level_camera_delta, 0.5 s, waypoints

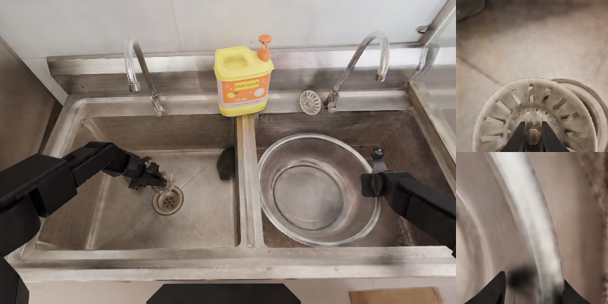R 437 740 296, 17 93 33, 98 -16 -5, 34. L -233 758 321, 68 73 -10, -20 5 -98, 12. Camera 836, -2 87 50, 100 2 0

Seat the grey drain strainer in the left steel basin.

R494500501500498501495 L500543472494506496494
